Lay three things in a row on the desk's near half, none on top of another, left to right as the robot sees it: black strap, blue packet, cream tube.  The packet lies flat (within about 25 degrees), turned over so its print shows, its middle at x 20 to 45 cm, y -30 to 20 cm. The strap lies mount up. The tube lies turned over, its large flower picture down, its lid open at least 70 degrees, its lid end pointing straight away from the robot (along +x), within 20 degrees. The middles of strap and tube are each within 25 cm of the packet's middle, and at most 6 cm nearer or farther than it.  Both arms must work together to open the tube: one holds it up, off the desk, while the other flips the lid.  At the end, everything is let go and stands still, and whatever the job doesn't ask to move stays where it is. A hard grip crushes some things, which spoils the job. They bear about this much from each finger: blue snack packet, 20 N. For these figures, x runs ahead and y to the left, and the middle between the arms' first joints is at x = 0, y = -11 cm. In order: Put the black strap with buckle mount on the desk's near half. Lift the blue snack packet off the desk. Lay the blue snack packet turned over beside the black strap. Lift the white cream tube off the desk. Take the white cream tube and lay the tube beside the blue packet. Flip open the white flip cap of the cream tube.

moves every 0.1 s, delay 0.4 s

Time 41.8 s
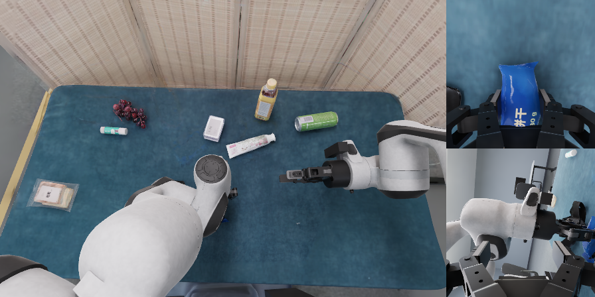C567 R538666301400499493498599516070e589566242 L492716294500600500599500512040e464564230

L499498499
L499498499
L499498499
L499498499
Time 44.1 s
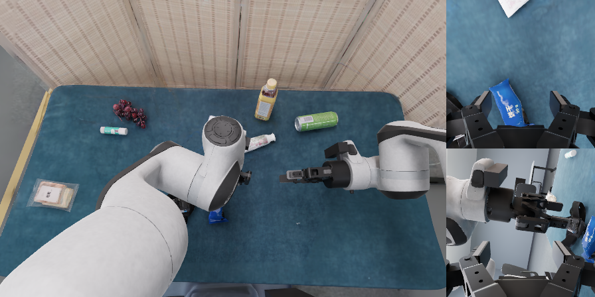C567 R538666301400499494498599515070e589566242 L501689305503600501596497474066e457557220

L523509544500527503500
L524508544500526503500
L524508544500526503500
L523509545500526503500
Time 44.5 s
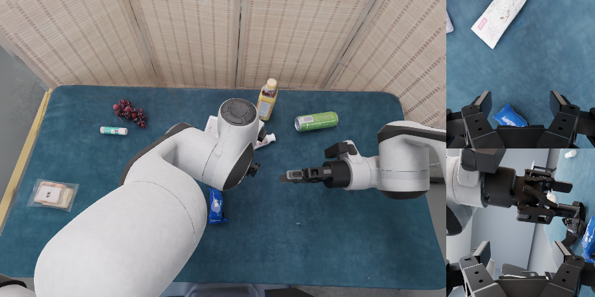C567 R538666301400499494498599515070e589566242 L508689316502600500584498446066e462562228

L522509543499525502500
L517511535499519502500
L514511532499516502500
L512511529500514502500
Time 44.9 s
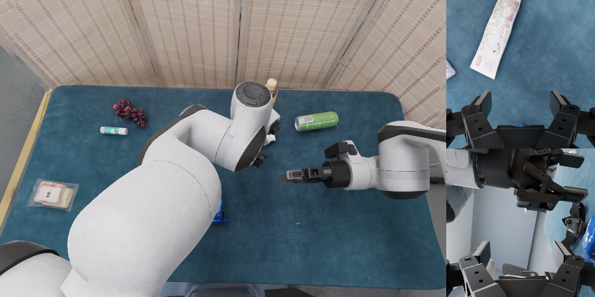C567 R538666301400499494498599515070e589566242 L515688325502600501566500425066e465567234

L512510527500513502500
L511509525500512502500
L508509521500508502500
L506509519499507502500
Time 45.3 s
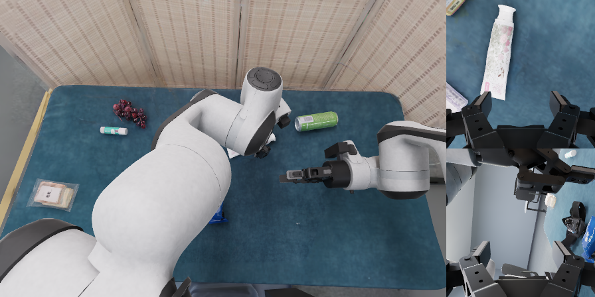C567 R538666301400499494498599515070e589566242 L520688333502600500549500413066e467572239

L505510518499506502500
L505510519500507502500
L506510519500507502500
L506510518500507502500
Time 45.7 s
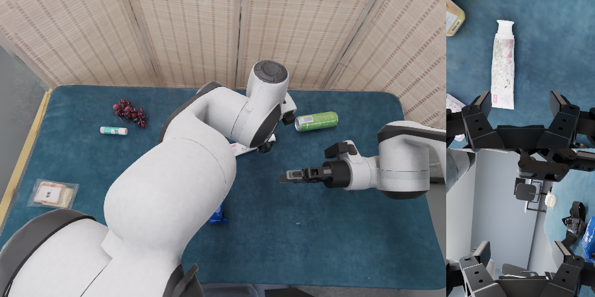C567 R538666301400499494498599515070e589566242 L523687337501600501539500408066e468575242

L504510516499504502500
L502510514
L500511512
L499511511
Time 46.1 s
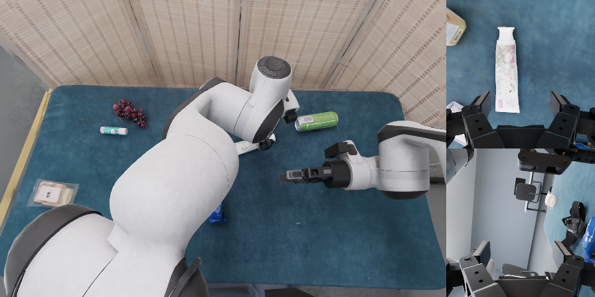C567 R538666301400499494498599515070e589566242 L525687339501600501532500405066e469577244

L499510510
L500509509
L501507507
L502503504
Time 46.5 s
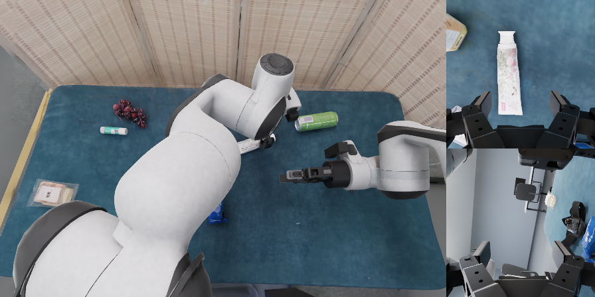C567 R538666301400499494498599515070e589566242 L525687341500600500530500405066e470579245

hold
L501497498
L500497497
L499497497
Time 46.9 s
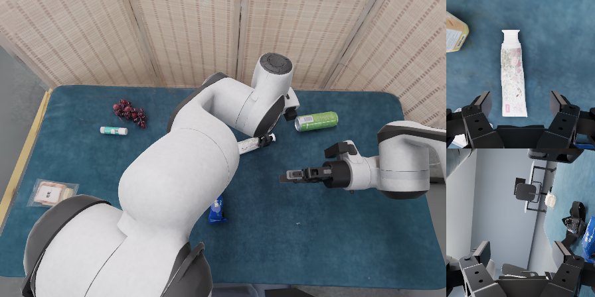C567 R538666301400499494498599515070e589566242 L525690343500600499529500404066e470581248

L498498497
L498498497
L498498497
L498498497
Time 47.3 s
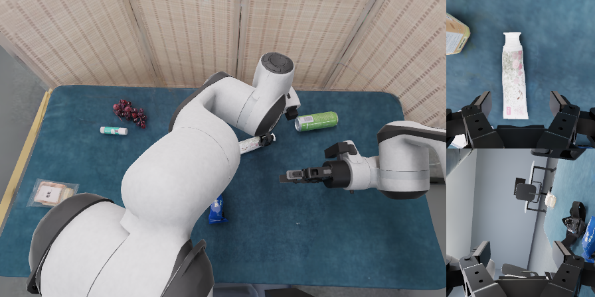C567 R538666301400499494498599515070e589566242 L526690344500600500530500405066e470582248

L498498497
L498498497
L498499497
L499499497
L499500498
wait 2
